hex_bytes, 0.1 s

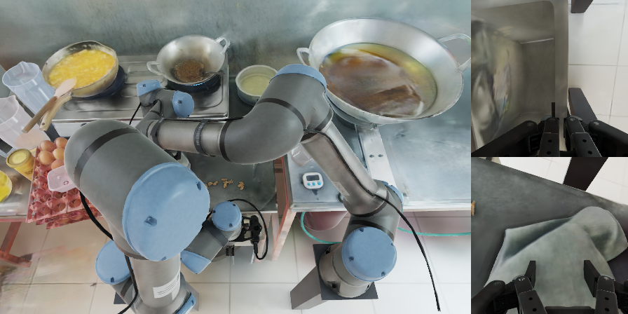R -282 885 518, 3 88 -47, -95 -12 -28, 58. L -44 992 285, 0 100 7, 2 7 -100, 5. Camera 930, -2 84 54, 100 3 0

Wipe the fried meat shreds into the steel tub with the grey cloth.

7F880080C80080080055D800800800800800800FF2
